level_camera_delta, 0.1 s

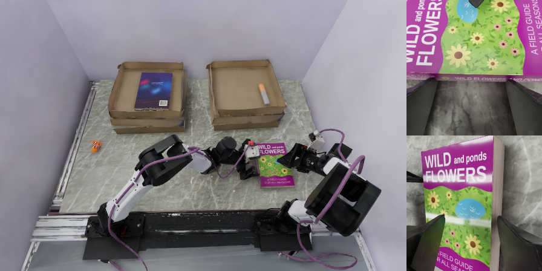R 363 807 366, -41 63 67, 85 52 3, 65. L 240 840 365, 96 27 2, 3 0 -100, 87. Camera 858, 2 86 52, 100 -2 0

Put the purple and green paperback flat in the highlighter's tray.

R474485486494497504499 L502508493498501502501
